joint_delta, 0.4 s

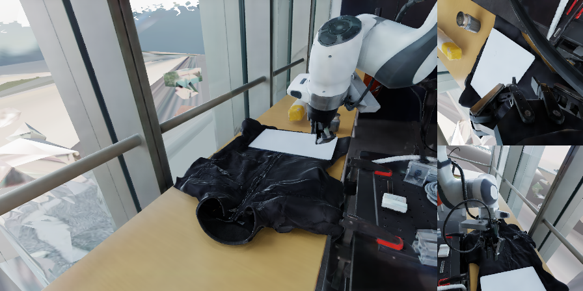R joints -7 9 4 -144 -68 147 24, 463 -92 114, 13 -52 -85, -52 69 -50, 36. Camera 347 563 407, 55 -72 -44, -82 -56 -10

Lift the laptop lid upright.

R564666499678485344724501
